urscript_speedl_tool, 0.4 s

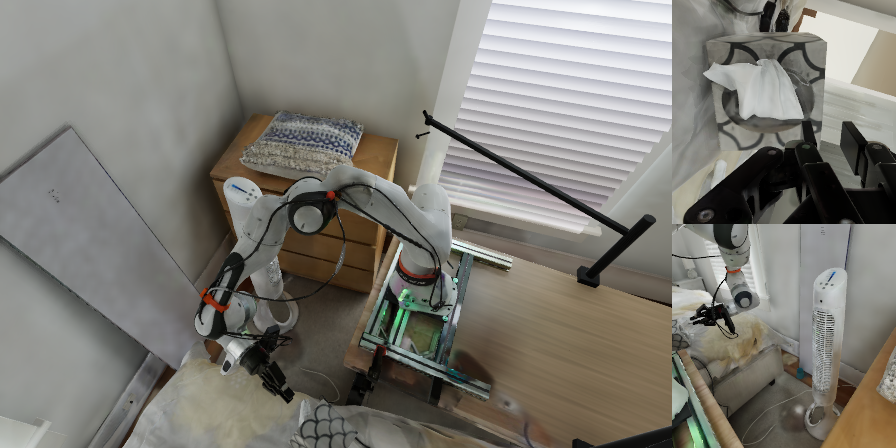R -131 1071 260, 74 11 -67, 25 -96 12, 26. Camera 1118, 0 78 63, 100 0 0

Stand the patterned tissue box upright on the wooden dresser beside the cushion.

speedl(in_tool([0.000, 0.000, 0.000, 0.01, -0.01, 0.01]), a=5)
rq_move(178)
